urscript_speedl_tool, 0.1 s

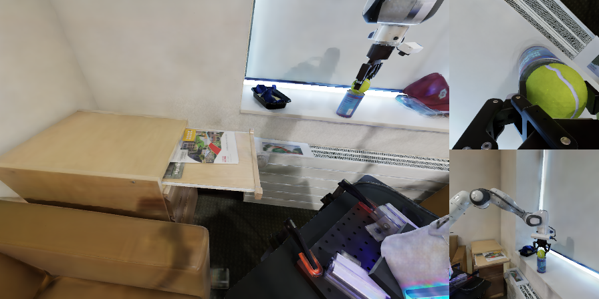R 621 226 750, 0 100 -3, -83 -1 -55, 66. Camera 408, 4 64 77, 100 -6 0

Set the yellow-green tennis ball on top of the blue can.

speedl(in_tool([0.000, 0.000, 0.000, -0.02, -0.01, 0.00]), a=5)
rq_move(182)
